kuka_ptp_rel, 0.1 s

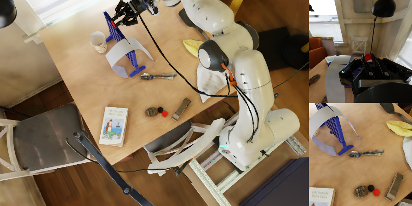R joints -13 58 8 -62 72 92 61, 762 148 279, 4 99 -17, 100 -4 0, 31. Camera 161 366 1236, 19 -13 -97, -60 -80 -1

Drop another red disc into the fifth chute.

PTP_REL {A1 -0.05, A2 0.00, A3 0.10, A4 -0.04, A5 -0.02, A6 0.09, A7 0.05}
GRIP(0.0)
